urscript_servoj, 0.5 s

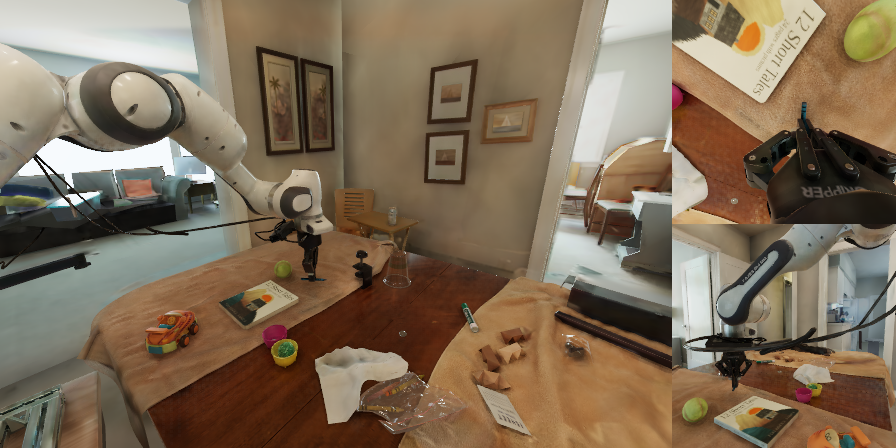R joints 21 45 -7 -88 4 133 62, 686 187 57, 1 -1 -100, 75 66 0, 7. Camera 232 -455 476, 63 72 -29, 75 -66 -1
servoj([0.3624, 0.7827, -0.1142, -1.5306, 0.0750, 2.3227, 1.0781])
rq_move(234)

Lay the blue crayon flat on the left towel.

servoj([0.3464, 0.8046, -0.0957, -1.5069, 0.0756, 2.3184, 1.0758])
rq_move(254)
